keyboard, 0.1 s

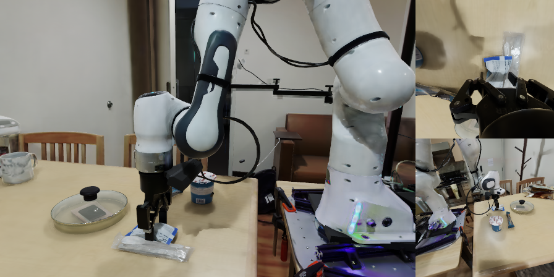R -125 377 576, 0 100 0, -27 0 -96, 71. Camera 399, 0 23 97, 100 -2 0

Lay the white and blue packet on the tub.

> a1 f2 x40
